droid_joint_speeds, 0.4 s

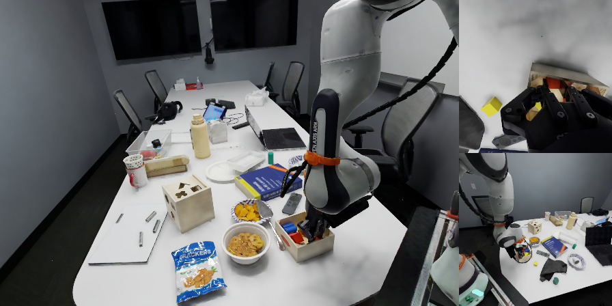R joints -4 30 6 -160 17 191 -1, 335 -11 38, 1 0 -100, 27 96 0, 29. Camera 91 546 618, 66 -62 -42, -71 -70 -9

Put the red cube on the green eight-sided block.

[-0.01, -0.32, 0.01, -0.16, -0.01, -0.10, 0.01, 1.00]
